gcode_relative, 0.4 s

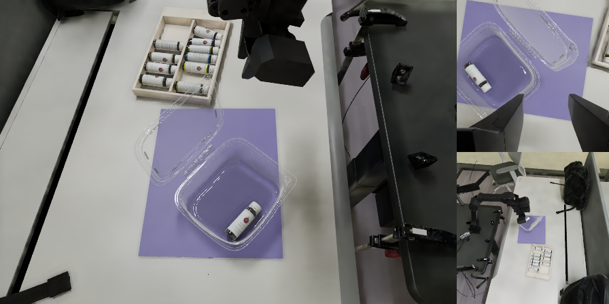R 439 53 265, 34 9 -94, 20 -98 -2, 33. Camera 437 349 577, 5 -45 -89, -100 -7 -2

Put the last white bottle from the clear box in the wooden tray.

G91 G1 X-35.9 Y67.0 Z49.1 A0.0 B-0.4 C5.0 S32.6
